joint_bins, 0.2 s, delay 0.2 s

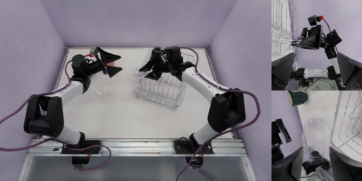R joints 22 94 72 -17 -30 60, 364 -37 214, 43 71 -55, -17 -54 -83, 50. L joints -8 89 49 39 50 -88, 373 100 281, 53 -85 -1, 0 -2 100, 87. Camera -111 12 855, 49 0 -87, 0 -100 0

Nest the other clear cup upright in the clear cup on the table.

128 134 118 165 124 148 24 128 128 127 128 128 128 254
